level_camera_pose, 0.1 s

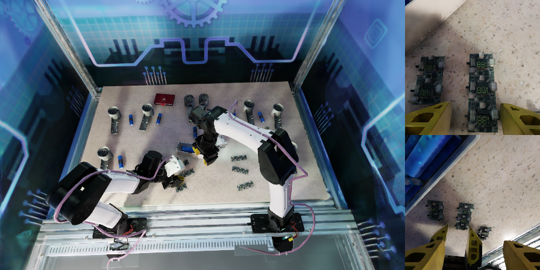R -2 798 395, -22 96 -17, 60 0 -80, 51. L -99 888 359, 68 66 32, 43 0 -90, 44. Camera 901, 0 84 54, 100 0 0
R500699349478596483560500420051 L475722340568566532543500410044

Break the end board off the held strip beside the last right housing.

R500700349478596483560499420052
